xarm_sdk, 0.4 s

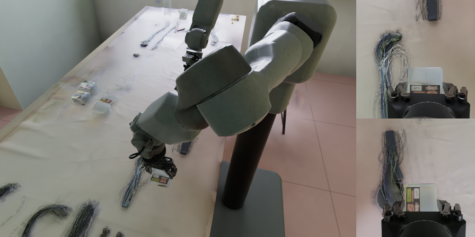R 328 -106 83, 6 33 -94, 99 -15 1, 70. L 305 331 79, -2 -21 -98, -100 4 1, 76. Camera 120 831 824, 18 -73 -66, -97 -26 1
right.set_servo_cartesian([327.8, -105.7, 83.2, 179.2, -19.4, 81.5])
right.set_gripper_position(662)
left.set_servo_cartesian([305.1, 330.7, 79.4, 179.6, -12.1, -92.5])
left.set_gripper_position(719)

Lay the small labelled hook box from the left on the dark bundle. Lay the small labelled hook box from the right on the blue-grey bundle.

right.set_servo_cartesian([310.4, -52.7, 84.6, 179.6, -19.8, 83.7])
right.set_gripper_position(511)
left.set_servo_cartesian([341.8, 332.1, 81.9, 180.0, -12.1, -92.0])
left.set_gripper_position(574)
